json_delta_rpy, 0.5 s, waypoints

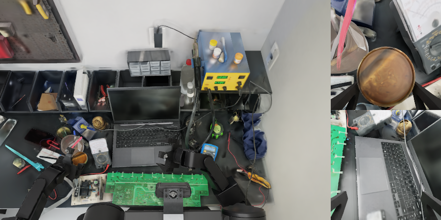R 328 39 154, 36 76 -54, 91 -17 37, 96. L 311 438 81, 56 -23 -80, -39 -92 -1, 69. Camera -22 20 1180, 49 -1 -87, -2 -100 0

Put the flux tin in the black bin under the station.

{"right": {"position": {"x": -0.3, "y": 0.3, "z": 0.1}, "rotation": {"roll": -0.1, "pitch": 0.0, "yaw": 0.1}, "grip": 0.97}, "left": {"position": {"x": -6.7, "y": -64.7, "z": 38.2}, "rotation": {"roll": 2.9, "pitch": -6.8, "yaw": -23.8}, "grip": 0.63}}
